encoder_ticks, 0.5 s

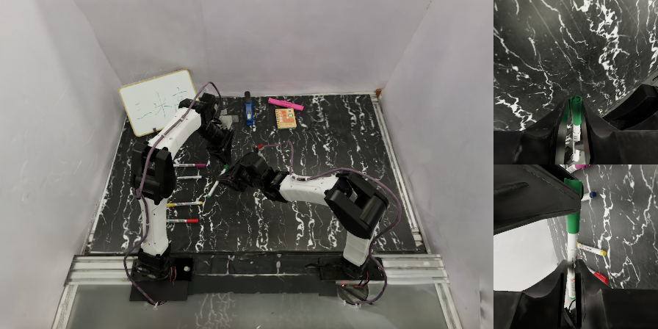R joints 51 103 58 14 -2 84, 281 113 106, 51 69 -51, -22 -47 -85, 9. L joints -19 122 107 -69 30 2, 353 94 107, -6 -52 -85, -36 -79 50, 13. Camera -170 0 954, 51 3 -86, 0 -100 -3
2633,3225,2707,2209,2028,3000,9,1830,3436,3267,1260,2394,2068,13

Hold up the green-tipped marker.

2601,3234,2716,2215,2040,2989,0,1829,3435,3259,1224,2389,2073,0
